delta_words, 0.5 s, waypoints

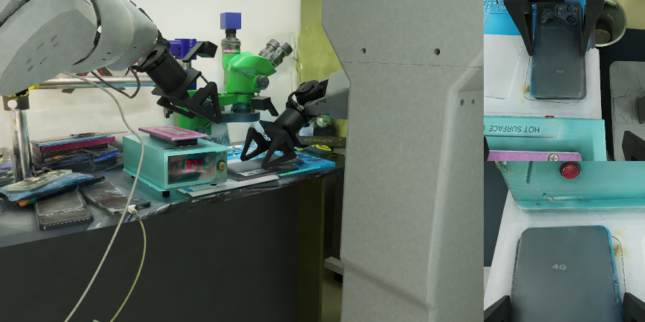R 30 244 961, -65 59 -48, -57 4 82, 75. L -75 132 878, 54 74 40, 60 0 -80, 89. Camera 273, 0 25 97, 100 0 0

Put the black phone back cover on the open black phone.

R right 2 down 1 near 2 close 10 L right 0 tipaway 0 close 2
